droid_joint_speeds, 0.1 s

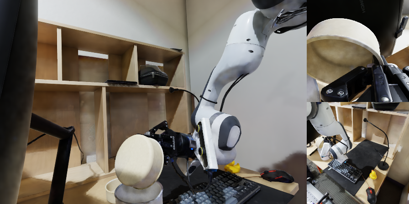R joints -19 30 17 -135 95 84 -52, 475 263 256, 13 95 27, 36 -30 88, 6. Camera 111 450 331, 84 -54 5, -54 -84 -5

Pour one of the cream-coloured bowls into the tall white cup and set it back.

[-0.03, 0.09, 0.00, 0.02, 0.01, -0.09, -0.02, 1.00]
